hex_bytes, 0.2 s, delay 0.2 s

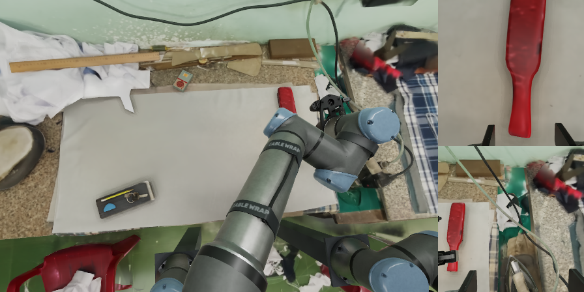R 545 415 152, -3 87 50, 100 -1 7, 88. L 333 717 196, -4 98 19, 98 0 21, 60. Camera 850, 4 98 21, 100 -4 0

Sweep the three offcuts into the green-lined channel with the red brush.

80080080080080080000080580180A800800800513
